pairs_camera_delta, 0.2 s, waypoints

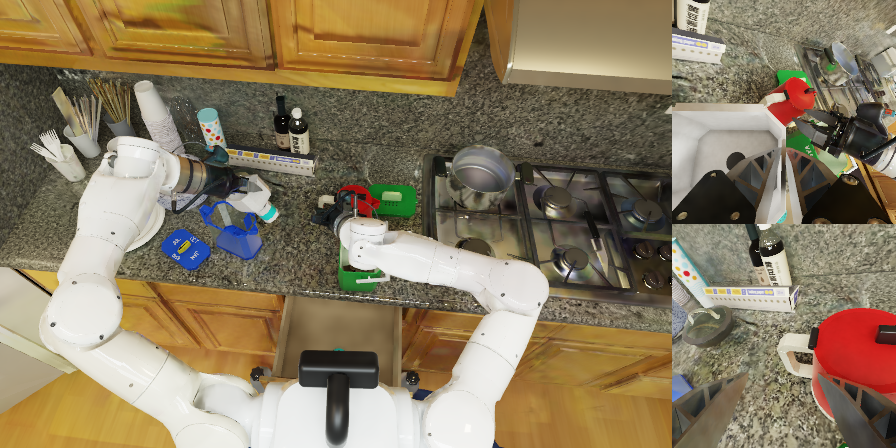R -18 -42 1159, -28 -29 91, 96 -2 29, 58. L -197 -87 1028, 67 10 73, 73 6 -68, 3. Camera 1113, 1 -55 -83

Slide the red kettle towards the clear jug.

R: position x=-20 y=+3 z=+11 rotation rx=-0.8 ry=+7.5 rz=+2.1 grip=+1 | L: position x=-29 y=-3 z=-1 rotation rx=+1.9 ry=-7.2 rz=+4.2 grip=-3
